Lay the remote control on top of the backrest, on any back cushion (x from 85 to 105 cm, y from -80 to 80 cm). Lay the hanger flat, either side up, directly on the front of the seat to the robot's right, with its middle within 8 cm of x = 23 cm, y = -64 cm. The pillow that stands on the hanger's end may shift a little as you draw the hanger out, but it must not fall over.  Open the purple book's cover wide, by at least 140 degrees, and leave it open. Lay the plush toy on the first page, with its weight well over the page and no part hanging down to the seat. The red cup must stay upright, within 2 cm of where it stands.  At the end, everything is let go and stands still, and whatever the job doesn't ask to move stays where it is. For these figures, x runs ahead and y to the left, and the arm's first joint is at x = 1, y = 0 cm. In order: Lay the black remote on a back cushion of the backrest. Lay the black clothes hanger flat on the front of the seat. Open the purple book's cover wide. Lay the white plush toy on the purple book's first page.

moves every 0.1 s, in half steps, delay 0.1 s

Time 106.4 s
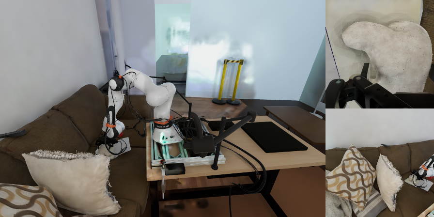C525 R368737528471596494406471481088e429579528

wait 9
R506480501
R514458502
R521432502
R527412503
R533392494
R539380486
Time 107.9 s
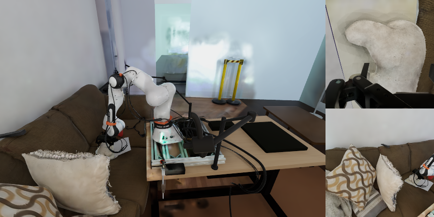C525 R369730529471596495406470481088e430572527

R545368470
R550360457
R550358447
R550358442
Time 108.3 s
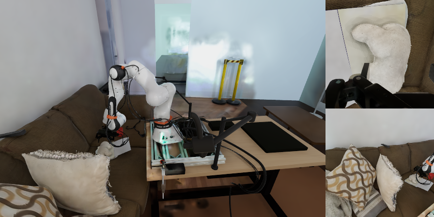C525 R374713525471595495406470481088e434557524

R539394455
R529430472
R521462488
R514482495
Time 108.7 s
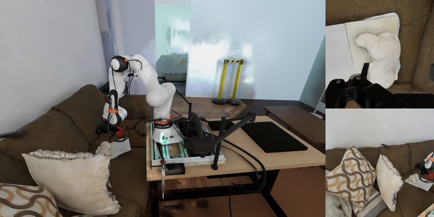C525 R378701519471595495407470480088e438545520

R507490500
R503492500
R500492503
R498494501
